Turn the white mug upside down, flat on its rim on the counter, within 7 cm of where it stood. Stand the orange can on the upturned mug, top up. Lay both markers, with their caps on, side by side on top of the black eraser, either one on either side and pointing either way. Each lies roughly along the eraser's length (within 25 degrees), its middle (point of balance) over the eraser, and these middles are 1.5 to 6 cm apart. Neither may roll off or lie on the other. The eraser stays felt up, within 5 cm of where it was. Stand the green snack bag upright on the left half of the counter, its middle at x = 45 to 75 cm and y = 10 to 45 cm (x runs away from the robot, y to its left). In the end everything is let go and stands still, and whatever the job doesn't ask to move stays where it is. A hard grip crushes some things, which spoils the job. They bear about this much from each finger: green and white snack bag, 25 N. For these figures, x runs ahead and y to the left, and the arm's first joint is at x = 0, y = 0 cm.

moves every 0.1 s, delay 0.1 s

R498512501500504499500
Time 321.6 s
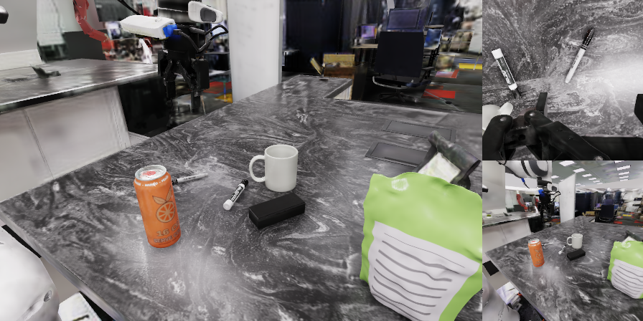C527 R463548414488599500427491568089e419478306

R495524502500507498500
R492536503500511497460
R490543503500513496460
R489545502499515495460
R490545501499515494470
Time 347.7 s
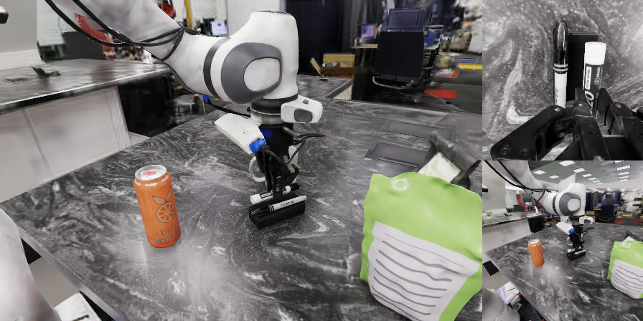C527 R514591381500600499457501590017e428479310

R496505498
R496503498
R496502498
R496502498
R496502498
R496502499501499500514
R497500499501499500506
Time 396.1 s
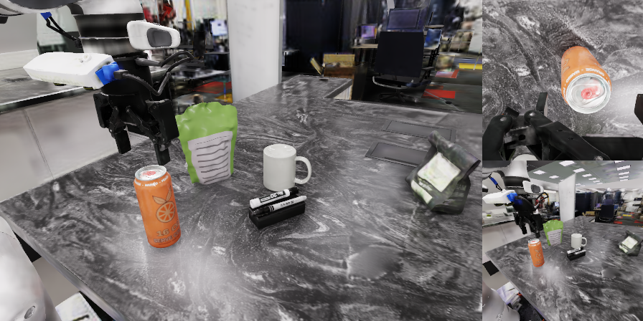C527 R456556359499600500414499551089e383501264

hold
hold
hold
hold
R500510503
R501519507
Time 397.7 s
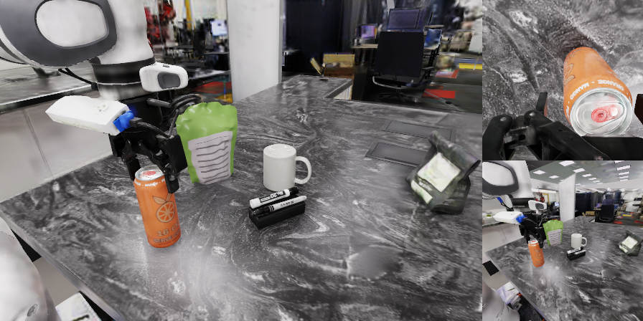C527 R457571360501600500414501552089e383501264

R496510504
R496510505
R496507505
R495505505
R495502505
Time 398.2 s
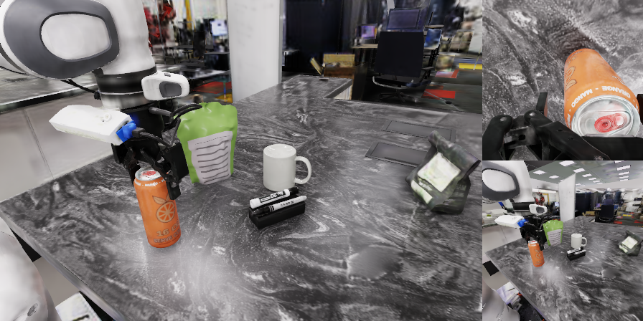C527 R458574360501600500414501551089e383501264

R495501505
R495501505
R496501505
R497500504500500501460
R498500502500500501460
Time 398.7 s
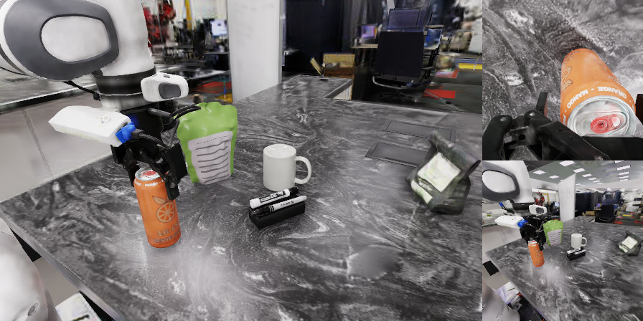C527 R456574361501600500414500551087e383501264

R500500501499500501460
R501499501500500500460
R501499500500500500460
R501499500500500500460
R501499500500500500460
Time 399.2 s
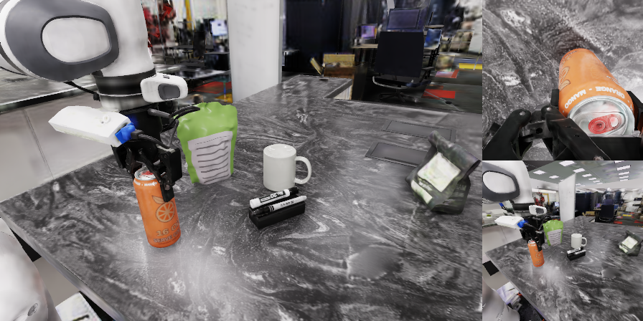C527 R456574362500600500414500551066e384500264

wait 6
R503484501
R504469503
R514451510
R522437515
R531433520
R538434522
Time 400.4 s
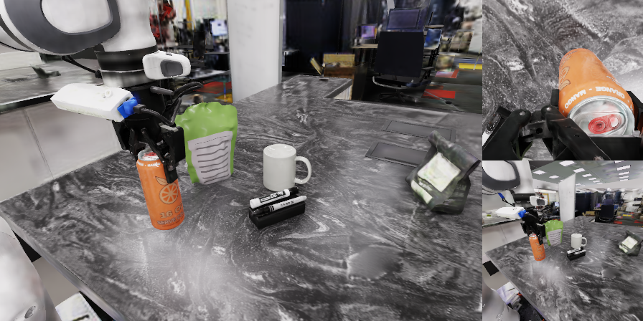C527 R460562367501600503415500553066e386497269

R541444521497499502490
R541453520496498502490
R541462519496498502490
R540468518496498501490
R539472518497498501490
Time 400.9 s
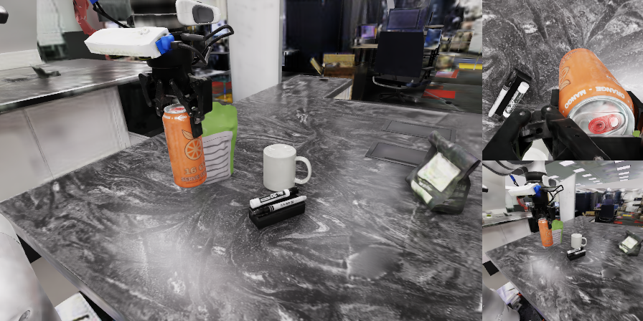C527 R473548377500600503415499553066e396487281

R540475518497498500490
R540479519497498500490
R541482519497498500490
R542485520
R544486521
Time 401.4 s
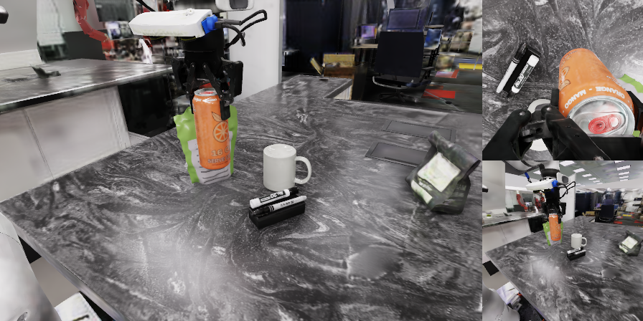C527 R485545387499600501415498553066e408481293

R545487522
R545487523
R545487523499498497490
R545488524500498497490
R545488524500498497490
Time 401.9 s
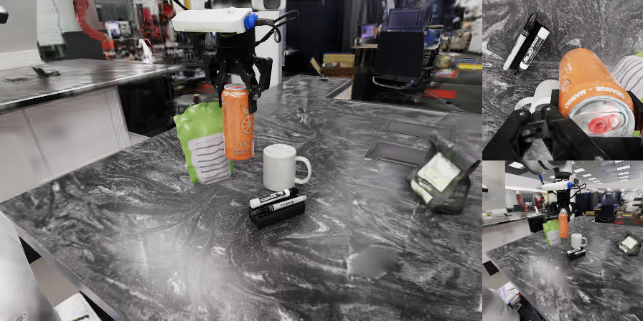C527 R499546397497600500415498553066e420479305

R545488524500498497490
R535487515499498497490
R533487514499498497490
R530487512499498497490
R528486510499498497490
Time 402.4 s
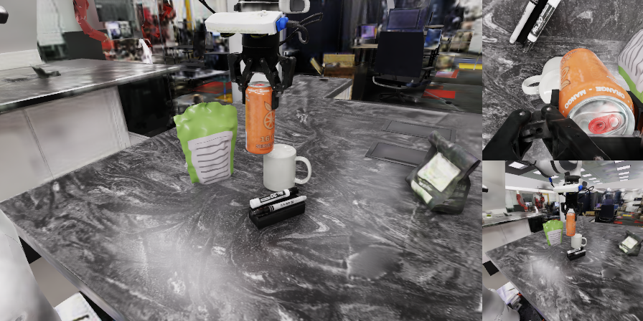C527 R510547405497600501415497553066e430479315

R522485505499499497490
R520485503499499497490
R517485502498498497490
R516484501498498497490
R514485500498498497490
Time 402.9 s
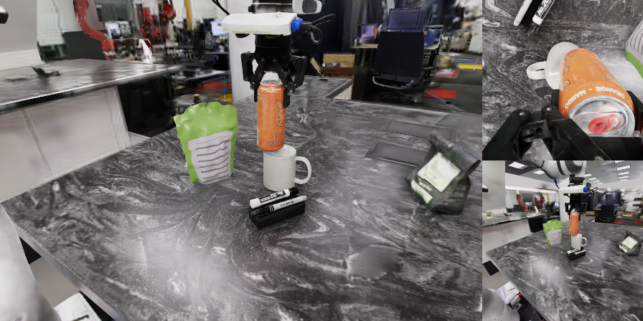C527 R516548410497600502415497553066e435481320

R513485498498498497490
R512485497498498497490
R512485496498498497490
R511484496498498498490
R508484494498498498490
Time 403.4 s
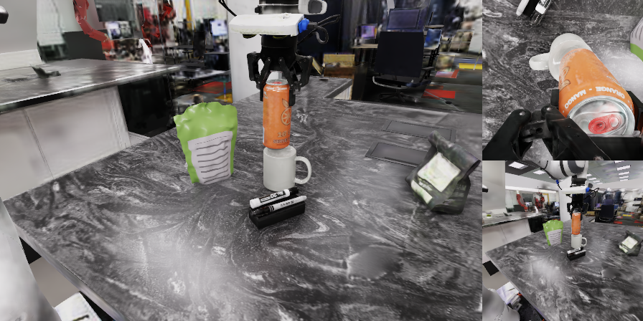C527 R519548412498600502415497553066e438482322

R506484492498499498490
R503484491498499498490
R502483490498498498490
R501483490498498498490
R501485491498499498490
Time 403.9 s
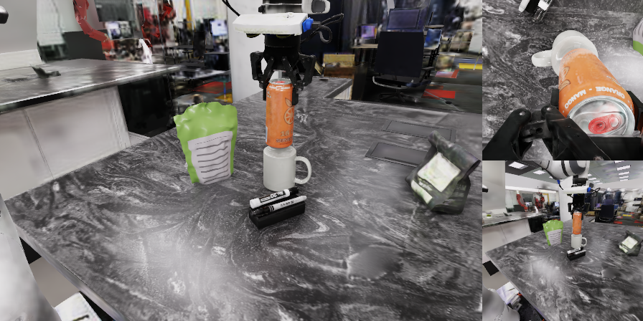C527 R521547412498600501415498552066e439482323

R499489493
R498494496
R497498498
R497501499
R498502500
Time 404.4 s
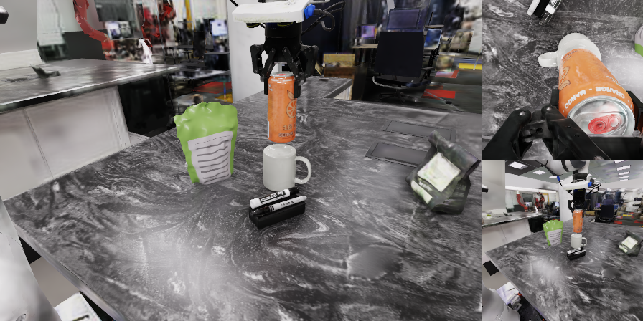C527 R521544411500600500414500552066e438482322

R499503499
R500503499
R500503499
R500502499
hold
hold
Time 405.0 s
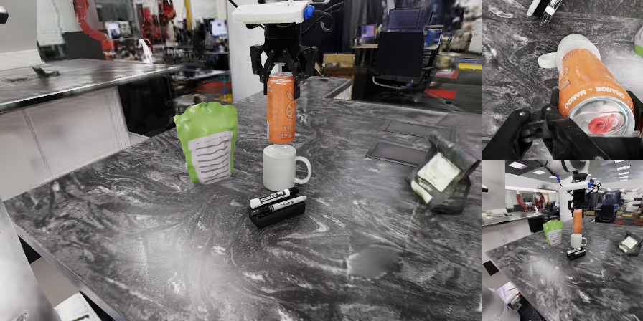C527 R521544410499600499414500552066e438482322

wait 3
R499505501
R499510501
R499511501
R500512502
R500511502
R500509502
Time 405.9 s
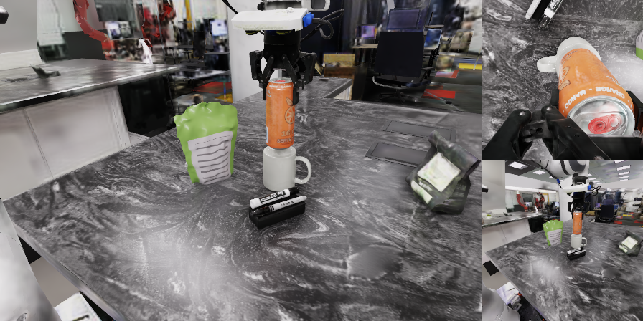C527 R520548410499600499414500552066e438482322

R500509502
R500509503
R500508503
R500505503
R501502503
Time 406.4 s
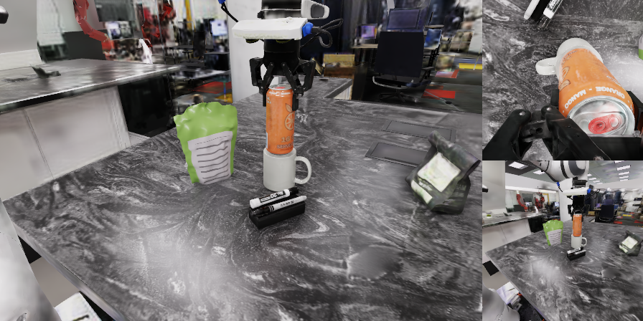C527 R520551410499600499414500552066e438482322

R500501503
R501501503
R500501502
hold
R500500501500500500523
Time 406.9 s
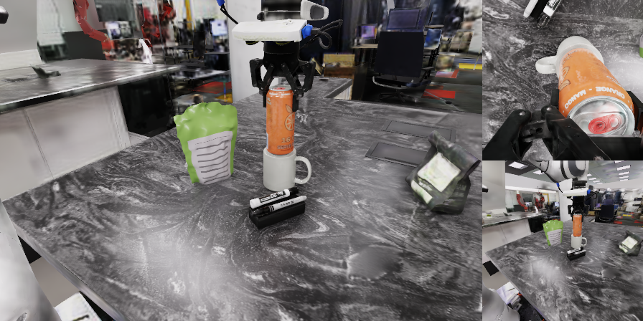C527 R520551410500600500414500552066e438482322

R500499501500500500523
R500499501500500500523
R500501500500500500516
R500504501499500501507
R500506501
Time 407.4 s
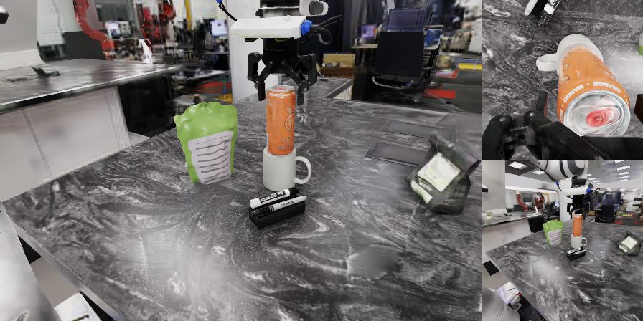C527 R520549410501600501414500552089e437481321

R500507501
R500506501
R500505501
R500502500
hold
